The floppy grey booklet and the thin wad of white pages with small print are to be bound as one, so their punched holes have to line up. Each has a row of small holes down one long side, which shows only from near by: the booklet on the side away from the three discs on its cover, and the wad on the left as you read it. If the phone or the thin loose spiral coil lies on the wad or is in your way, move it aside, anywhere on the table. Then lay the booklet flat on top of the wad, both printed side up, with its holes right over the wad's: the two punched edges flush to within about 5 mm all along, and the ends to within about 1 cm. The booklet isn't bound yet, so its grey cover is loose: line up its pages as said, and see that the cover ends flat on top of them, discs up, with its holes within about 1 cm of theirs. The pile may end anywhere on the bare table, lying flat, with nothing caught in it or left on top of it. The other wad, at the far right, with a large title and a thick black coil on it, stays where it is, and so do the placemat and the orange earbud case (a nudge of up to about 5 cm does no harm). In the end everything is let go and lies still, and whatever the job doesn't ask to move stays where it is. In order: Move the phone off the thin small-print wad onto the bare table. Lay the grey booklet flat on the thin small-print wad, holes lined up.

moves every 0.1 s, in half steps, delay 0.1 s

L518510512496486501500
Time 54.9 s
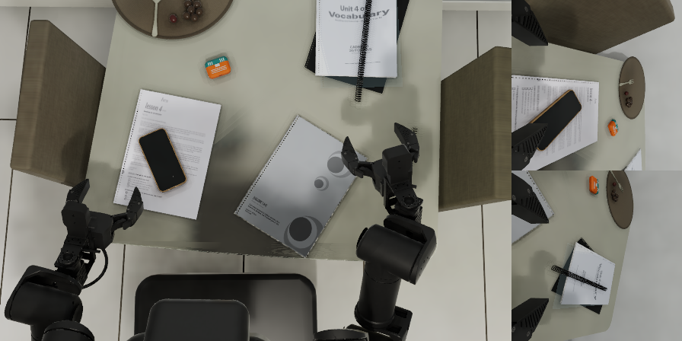C582 R565821322479556580596498527108e560817200 L421831294514560579599499483108e399814168

L537522523492472499500
L563518532493472495500
L561520532494472497500e586528553
L560522530494472497495e565518548
L556526531492470497495
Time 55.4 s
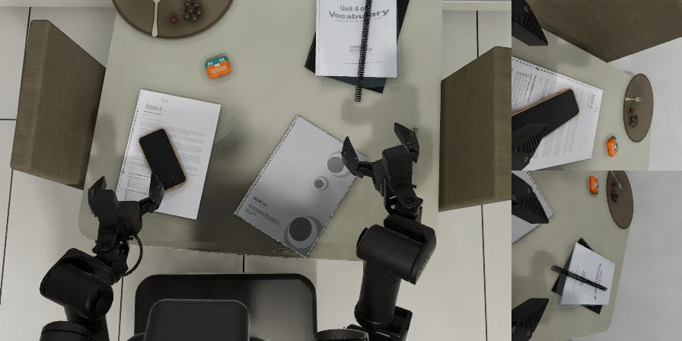C582 R565821322479556580596498527108e560817200 L429836299493565575600500509108e416821178

L539516519496484497500
L531514518496488497500
L526516517494480499500e504506534
L537516519496482499500
L524512511498492500500
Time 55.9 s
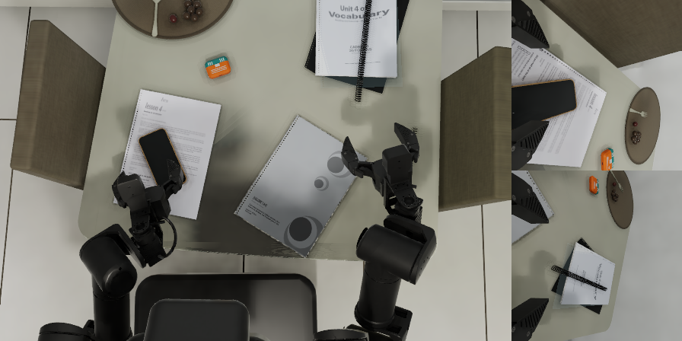C582 R565821322479556580596498527108e560817200 L437841304480569569596499529103e422824187

L519508508498494498500e495502521
L513508510496490501500e491504527
L516508512496492501500
L517506510498492500500
L513506508498492500500e492502519
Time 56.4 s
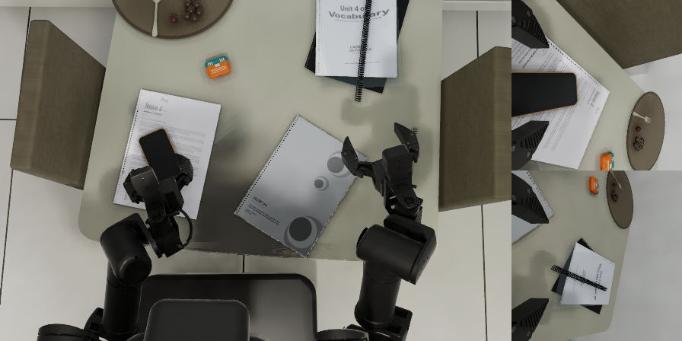C582 R565821322479556580596498527108e560817200 L441843307475571566593500536103e422824192

L515508506498494498500e487502522
L509506509500494500500
L511504505500494500500
L506502503
Le487500510
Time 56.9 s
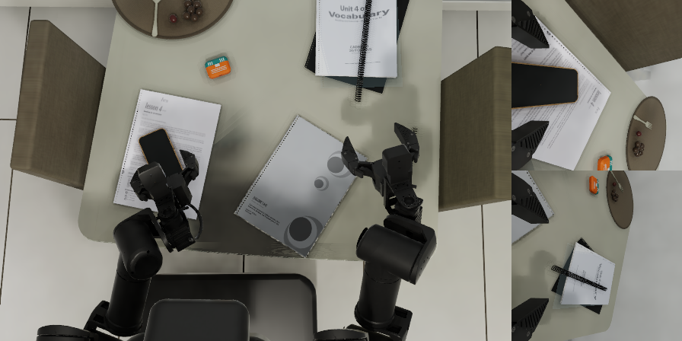C582 R565821322479556580596498527108e560817200 L444844308471572563591500541103e423824195

Le485500510
hold
hold
hold
hold
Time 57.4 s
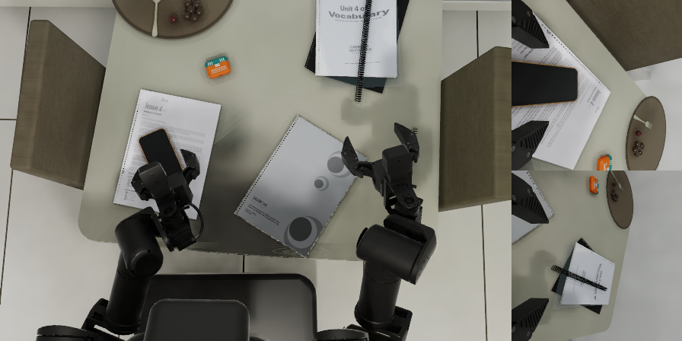C582 R565821322479556580596498527108e560817200 L444844308471572563591500542103e421825196

hold
L495524509500500500493
L492546517500500500493
L491548509498500502494
L496538502e465498507
L500522498498502500460e469498506
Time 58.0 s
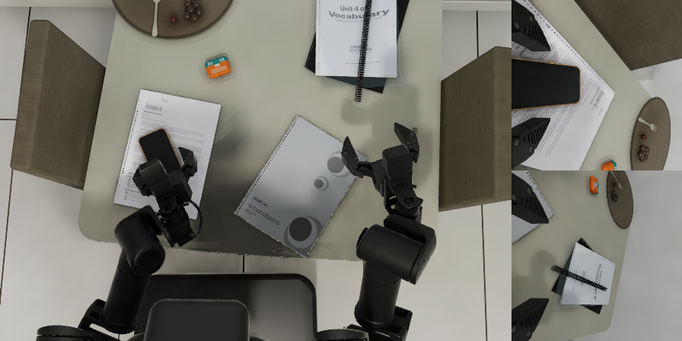C582 R565821322479556580596498527108e560817200 L443851310471572563591500542096e419825196

L500508500500502502460
L502498500500500500460
L500502498500500500460
L498500500500500500460
L498500500500500500460
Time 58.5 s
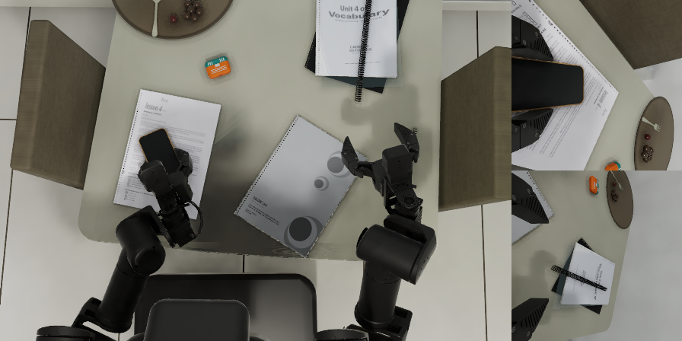C582 R565821322479556580596498527108e560817200 L443853310471572563591500541074e416824198

L502480504
L507460507
L512444515
L510442517e507500537
L506462511e499500526
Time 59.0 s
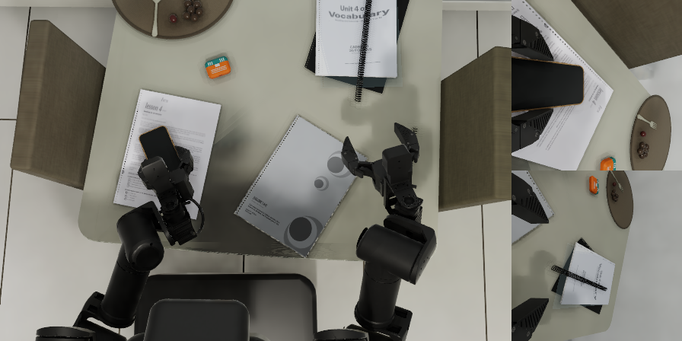C582 R565821322479556580596498527108e560817200 L444847311471573562591501541074e418825200

L503482510
L502496504
L502496502
L502496502
L502496502
L500496502
L500496502
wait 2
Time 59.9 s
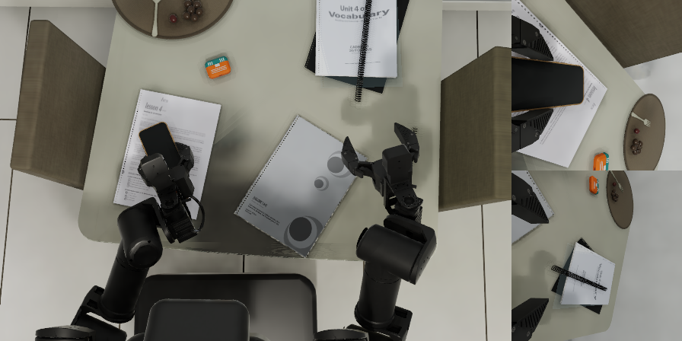C582 R565821322479556580596498527108e560817200 L445844312471572563591500541074e418824204

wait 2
L528498514500510500490
L554496527500520500490
L567496534500524500490
L565496534500524500490
L567498534498526500490e491490558
L567498534498524502490e488486560
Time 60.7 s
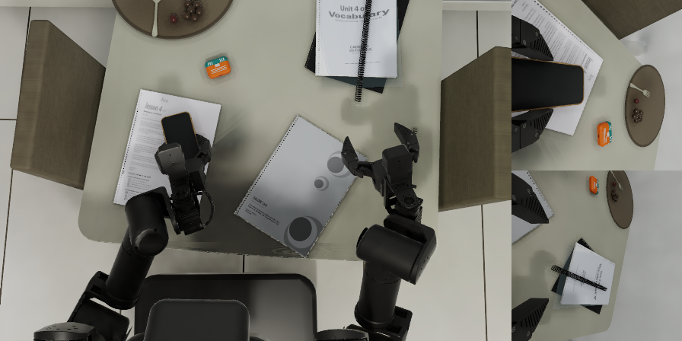C582 R565821322479556580596498527108e560817200 L461842320486572567598499522074e419823214

L561496536501524504490
L563498536500526502490
L559498535500526502490
L559498537500526500490
L560500541500526500490e481468569
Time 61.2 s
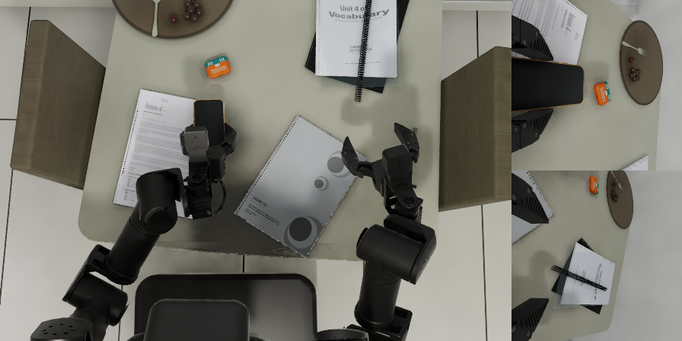C582 R565821322479556580596498527108e560817200 L476841328499572569600500501074e418819226

L549500538500524502490e477466568
L542502543501520504490
L548504546500516502490
L551504548500514502490
L547506552500516502490e503452566
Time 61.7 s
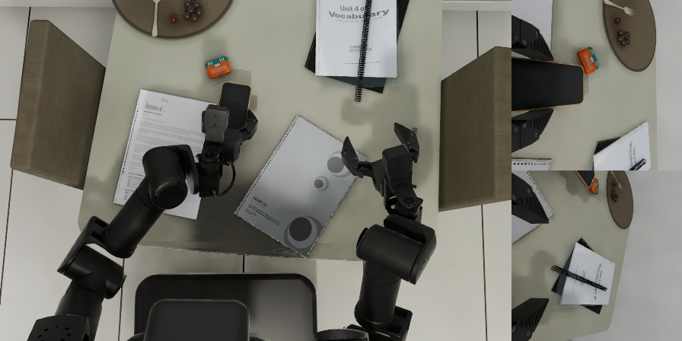C582 R565821322479556580596498527108e560817200 L490841338513572568598499482074e418811241

L542508557500516502490e499444569
L532508562501514504490
L534512560501516504490
L538512560500518502490
L530512557500514502490
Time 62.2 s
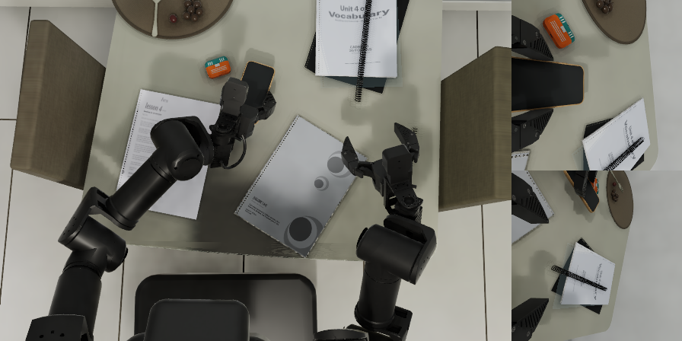C582 R565821322479556580596498527108e560817200 L502843352524572565594499467074e421800255

L515508538500508502490e515456534
L507518525e511468523
L503530526
L505532522
L508524515
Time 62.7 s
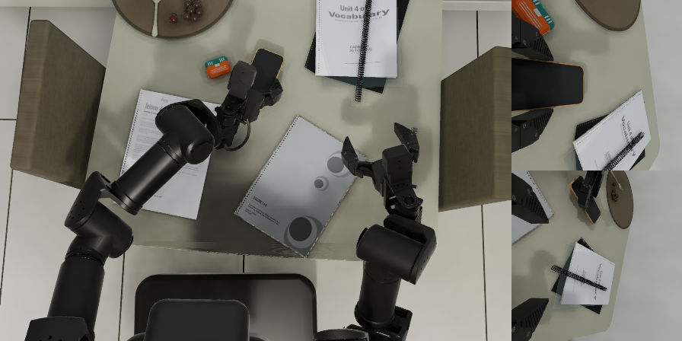C582 R565821322479556580596498527108e560817200 L506848361527572564592500462074e426791261

L502518514
L499510508e505484509
L499510504e499484510
L493512509
L491520507
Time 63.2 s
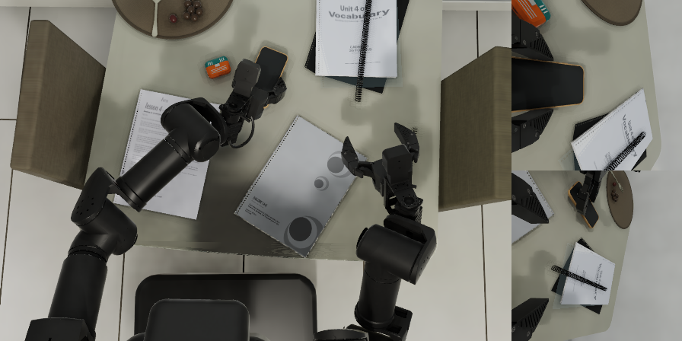C582 R565821322479556580596498527108e560817200 L508851363527572564592499461074e429788263

L497518504
L500516502
L500510502
L498506500
hold
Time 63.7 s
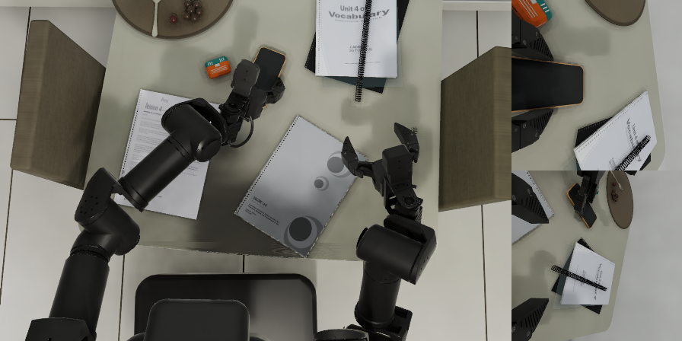C582 R565821322479556580596498527108e560817200 L508854364527572564592500462074e430788263

L498502500500500500522
L498502500500500500522
L498502500500500500520
L498504498498500502510
L498504500
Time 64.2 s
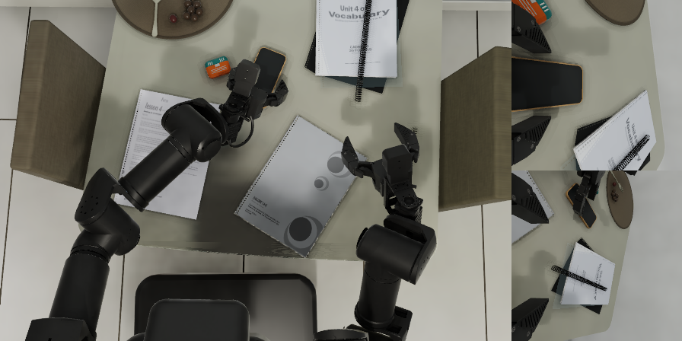C582 R565821322479556580596498527108e560817200 L508854364527572564592500462095e430788263

hold
hold
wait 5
L490464471496500502500
L480430442491500505500
L491434435486502504481
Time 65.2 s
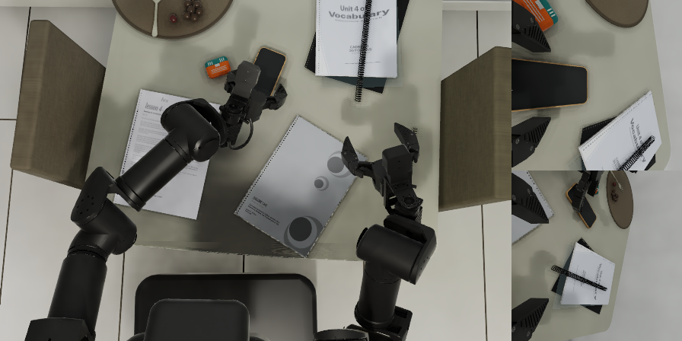C582 R565821322479556580596498527108e560817200 L506851360524575562593501462095e428788263

L503460431482504504481
L503478429479504509484
L501486460489502506493
L507488461490502503481e497490506
L504494439485500506482e497492504
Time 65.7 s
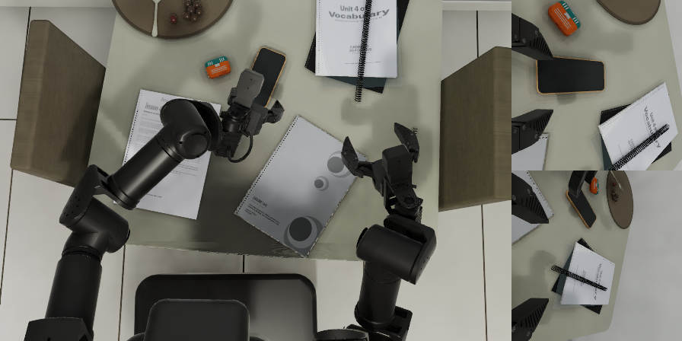C582 R565821322479556580596498527108e560817200 L506843344521584550592501460074e425788264

L501492433483502510486
L503496459489502506495
L506498457485502506487
L502504437477502511488
L509500442479502509490e511478511
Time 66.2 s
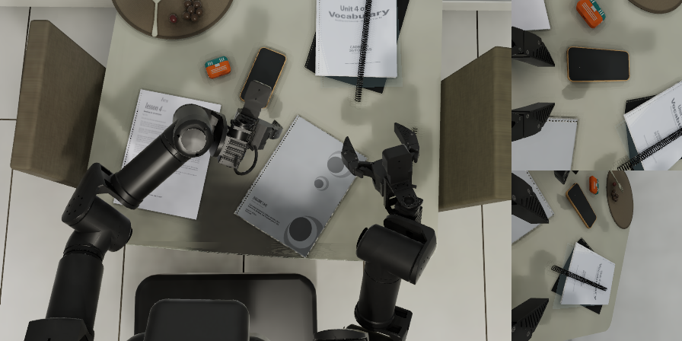C582 R565821322479556580596498527108e560817200 L506842329515592536591502458054e426786264

L505502447479500511486e510472515
L493504448480500515488
L501506447479502511492
L503504473489502506500
L499504480493500507488
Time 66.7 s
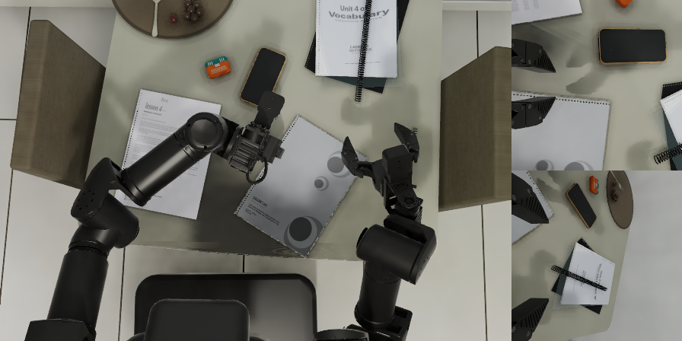C582 R565821322479556580596498527108e560817200 L508843315507598518590501456038e431782266

L501502474491500507489e500474512
L499504474491502507491
L494504485493500507500
L496504486495500505500
L498502488496500502500
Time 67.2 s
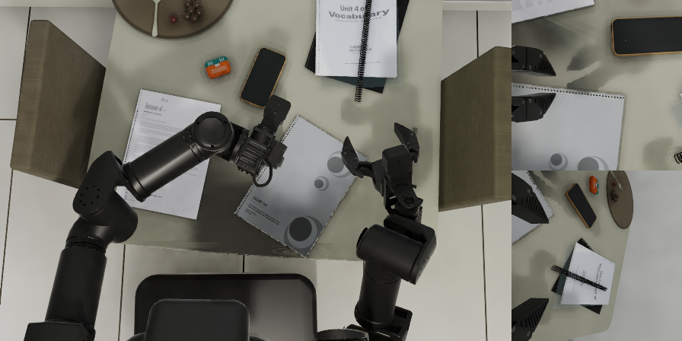C582 R565821322479556580596498527108e560817200 L508843308503600509590502456026e432777268

L500502486494500503500
L502502486494500503500e499470510
L497500492497500504500
L493502495
L496502499
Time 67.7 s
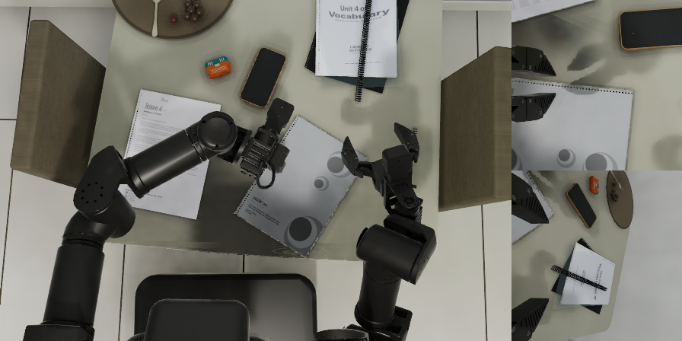C582 R565821322479556580596498527108e560817200 L509843305501600505589501455026e432773270

Le499486504
Le499486504
L495500505
hold
hold
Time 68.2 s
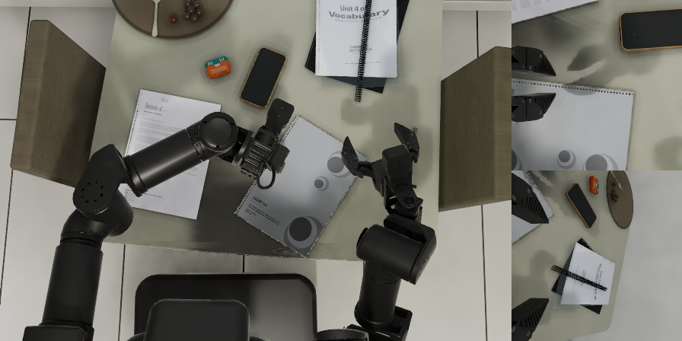C582 R565821322479556580596498527108e560817200 L509843305501600505589502455026e432771270

hold
hold
hold
hold
hold
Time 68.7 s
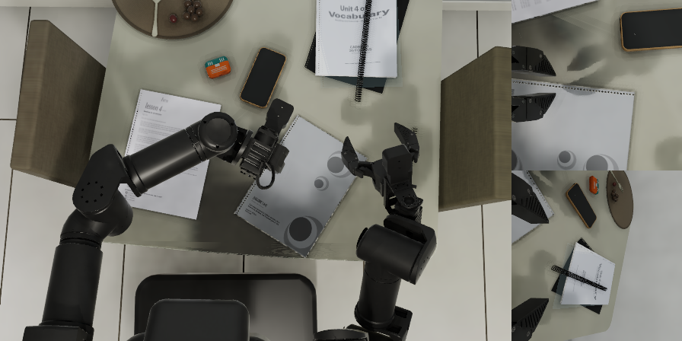C582 R565821322479556580596498527108e560817200 L508844305500600505589502455026e432771270

hold
L500516500
L502530498
L499534494
L501528494e505482505
L501522496e503474508
L493516507
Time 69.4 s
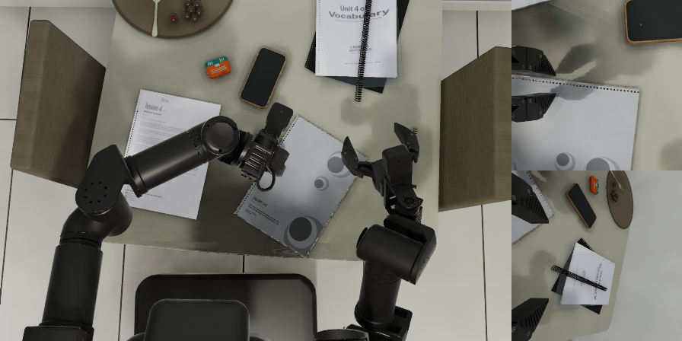C582 R565821322479556580596498527108e560817200 L509850304502600504590500456026e432771270

L498514500
L500514500
L502516498
L501516496
L501512496
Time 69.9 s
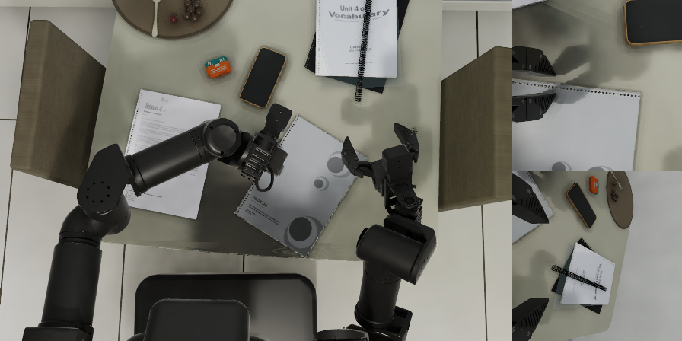C582 R565821322479556580596498527108e560817200 L508853305501600505590501455026e432770271

L502506498
L502506498
L502506498498502502474
L502506498498502502474
L498506500501502504483
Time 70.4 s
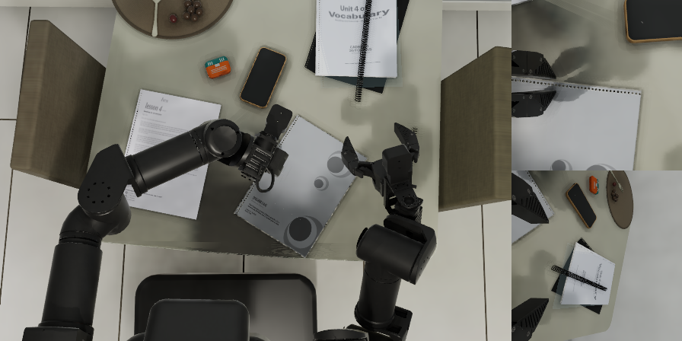C582 R565821322479556580596498527108e560817200 L509853304502600505589501455014e432770271

L498508498498502502491
L498506498498500502491
L500506498498500502491
L500506498
L500504498
L500504498
L500506498
L500506498
L500504498
L500504498
L500504498
L500504498
L500504498
L500504498
L498504498
L500504498
L498494496498500498491
L499484496498500496492
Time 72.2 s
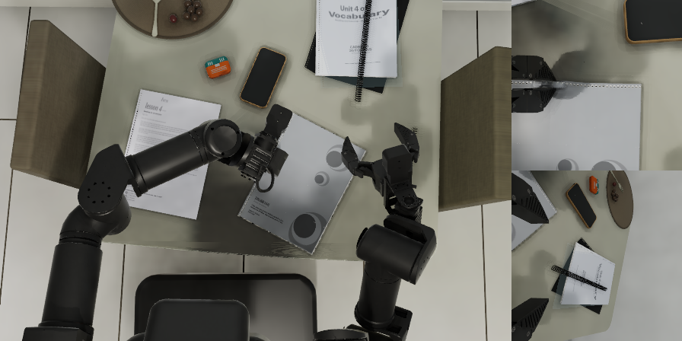C582 R565821322479556580596498527108e560817200 L509853304501600505589501455009e432770271

L504466498495500491492
L508448499494500487492
L510436501492500485492
L510430499492500483492
L504428503493498481492
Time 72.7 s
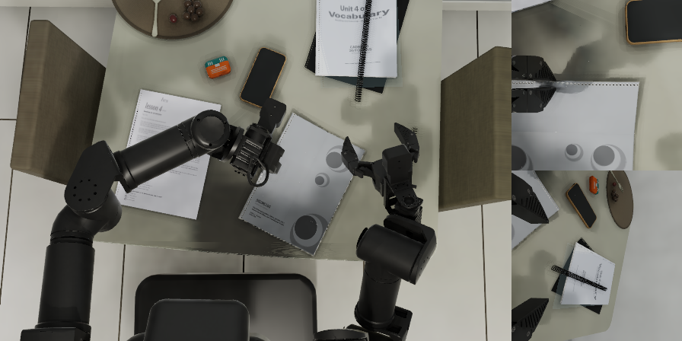C582 R565821322479556580596498527108e560817200 L509844303510599498589490456009e426768272

L499428506493496479492
L495426507491496479492e454474506
L491426509491496479492e456474504
L489440511496496482492
L491454509496498486492
